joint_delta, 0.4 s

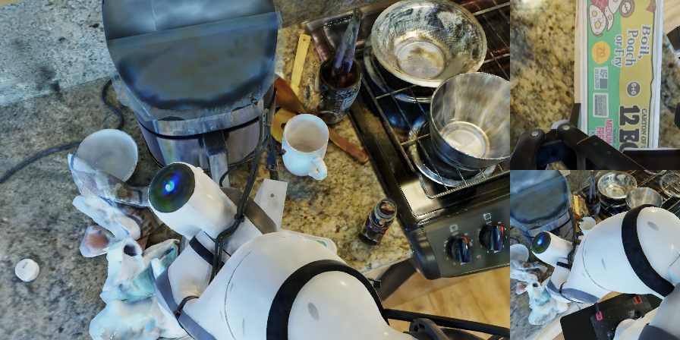R joints 9 -8 16 -158 -24 144 -32, 353 120 102, 7 -26 -96, -97 21 -12, 86. Camera 57 113 1070, 42 -1 -91, -3 -100 0

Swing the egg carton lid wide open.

R491556493504434541554501
